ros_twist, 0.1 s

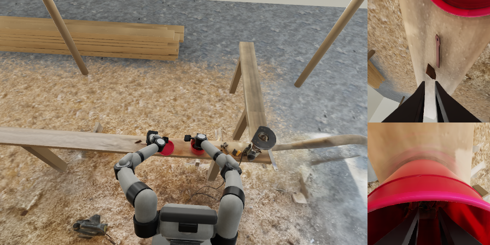R 545 -76 50, 8 -1 -100, 99 -13 8, 23. L 541 276 89, 28 42 -86, -95 -1 -31, 12. Camera -98 23 1357, 53 2 -85, 6 -100 2

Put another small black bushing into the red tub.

right_twist: {linear: {x: 0.002, y: 0.005, z: 0.032}, angular: {x: -0.01, y: 0.02, z: 0.02}}
right_gripper: {position: 0.030}
left_twist: {linear: {x: 0.000, y: 0.000, z: 0.000}, angular: {x: 0.00, y: 0.00, z: 0.00}}
left_gripper: {position: 0.013}
